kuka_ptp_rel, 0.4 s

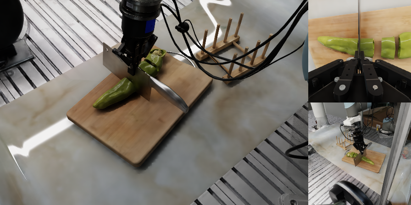R joints -11 -72 89 -101 -80 -15, 597 59 87, -4 20 -98, 9 -97 -20, 3. Camera 136 399 712, 45 -40 -80, -65 -76 1

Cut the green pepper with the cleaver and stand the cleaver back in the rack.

PTP_REL {A1 5.68, A2 -1.43, A3 0.79, A4 -3.73, A5 -8.72, A6 6.54}
GRIP(0.0)
